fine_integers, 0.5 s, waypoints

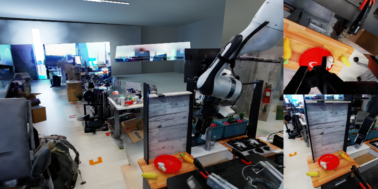R 388 99 287, 5 25 -97, -49 85 19, 73. Camera -240 619 691, 92 -30 -24, -31 -95 0
38793,9939,28673,-7598,29163,3467,7337

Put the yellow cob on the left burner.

48492,22575,13318,-13052,26517,2454,6756
